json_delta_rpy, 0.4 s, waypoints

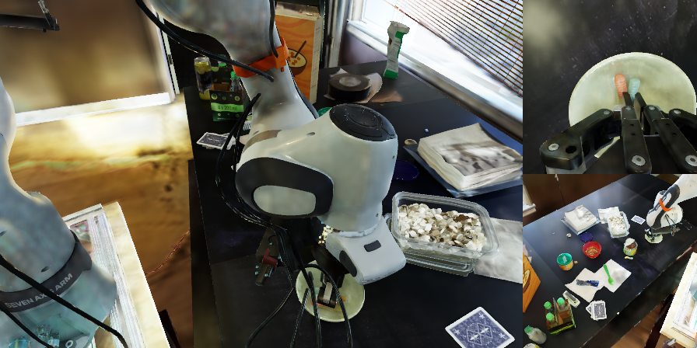R 383 -222 41, -1 0 -100, 80 60 0, 7. Camera 148 -411 553, 39 66 -64, 85 -53 -3

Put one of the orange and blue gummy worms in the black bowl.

{"arm": {"position": {"x": -0.7, "y": 0.9, "z": 2.9}, "rotation": {"roll": 0.1, "pitch": -0.3, "yaw": 0.0}, "grip": 0.00}}
